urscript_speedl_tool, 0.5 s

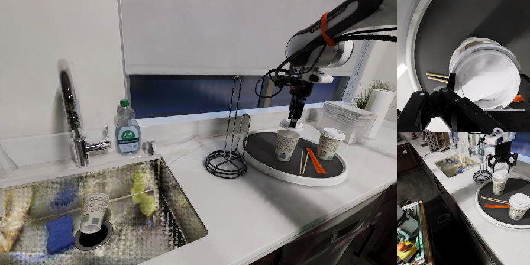R 386 245 718, 0 100 0, 32 0 95, 74. Camera 421, 3 40 92, 100 -7 0

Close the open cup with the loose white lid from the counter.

speedl(in_tool([-0.001, 0.000, 0.001, 0.00, 0.00, 0.00]), a=5)
rq_move(81)
